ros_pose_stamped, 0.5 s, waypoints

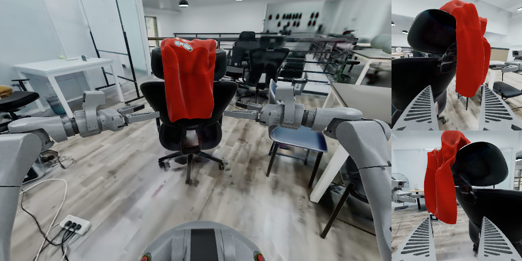R 462 -128 912, 55 83 -11, 83 -56 -7, 112. L 451 205 913, 65 -75 -11, -75 -66 6, 112. Base. Head 0 33. Camera -120 23 1179, 84 0 -54, -1 -100 -1
right_pose: {position: {x: 0.4624, y: -0.1285, z: 0.9119}, orientation: {x: -0.667, y: -0.329, z: -0.579, w: 0.335}}
right_gripper: {position: 0.1116}
left_pose: {position: {x: 0.4510, y: 0.2051, z: 0.9131}, orientation: {x: 0.687, y: -0.289, z: 0.598, w: 0.294}}
left_gripper: {position: 0.1115}
base: {forward: 0.0000, left: 0.0000, turn_left: 0.000}
head: {pan: 0.000, tilt: 0.576}

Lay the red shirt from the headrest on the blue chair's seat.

right_pose: {position: {x: 0.4574, y: -0.1081, z: 0.9916}, orientation: {x: -0.594, y: -0.384, z: -0.593, w: 0.385}}
right_gripper: {position: 0.1094}
left_pose: {position: {x: 0.4480, y: 0.1828, z: 0.9920}, orientation: {x: 0.620, y: -0.341, z: 0.618, w: 0.343}}
left_gripper: {position: 0.1092}
